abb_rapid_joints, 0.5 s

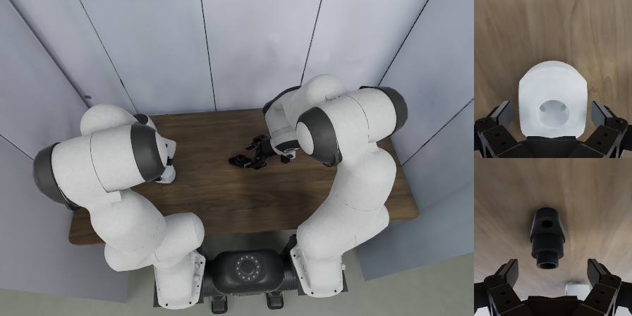R joints 19 10 -2 -151 94 139 -17, 384 -33 67, 9 70 -71, -99 14 1, 75. L joints 12 -3 -1 -163 2 161 64, 355 319 71, 0 2 -100, -98 18 0, 85. Camera -190 35 1110, 48 -2 -88, -7 -100 -2
T_ROB_R: MoveAbsJ [18.6,10.2,-2.1,-150.5,93.7,139.1,-16.5], vmax, fine, tool0;
T_ROB_R: g_MoveTo 74.5;
T_ROB_L: MoveAbsJ [12.3,-2.7,-1.3,-163.4,2.0,161.1,64.5], vmax, fine, tool0;
T_ROB_L: g_MoveTo 84.9;

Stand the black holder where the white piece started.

T_ROB_R: MoveAbsJ [20.3,17.0,-0.5,-145.9,100.3,140.5,-21.2], vmax, fine, tool0;
T_ROB_R: g_MoveTo 69.9;
T_ROB_L: MoveAbsJ [11.7,-13.2,-1.2,-164.1,0.7,151.2,65.3], vmax, fine, tool0;
T_ROB_L: g_MoveTo 85.0;
